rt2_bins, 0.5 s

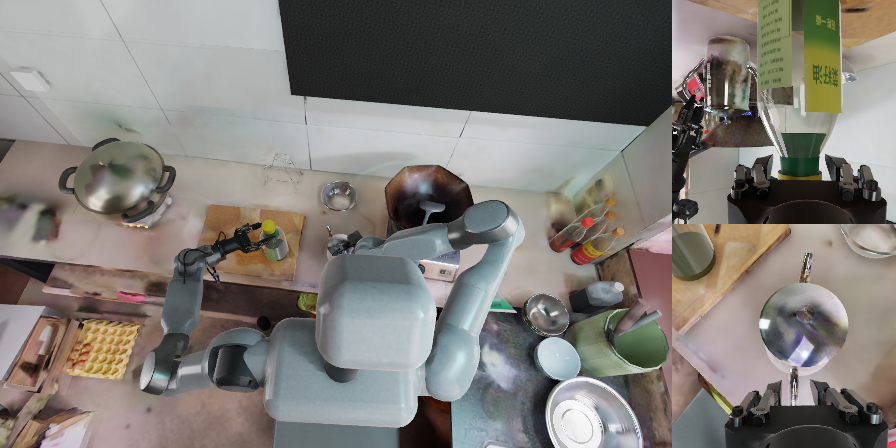R 411 -17 108, 26 20 -94, 62 -78 0, 34. L 482 272 201, 53 -83 -17, 84 54 -1, 61. Camera -96 8 1368, 47 2 -88, 5 -100 0

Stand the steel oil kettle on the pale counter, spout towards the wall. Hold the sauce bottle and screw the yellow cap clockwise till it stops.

0 130 129 120 128 128 128 157 128 128 128 128 128 128 79
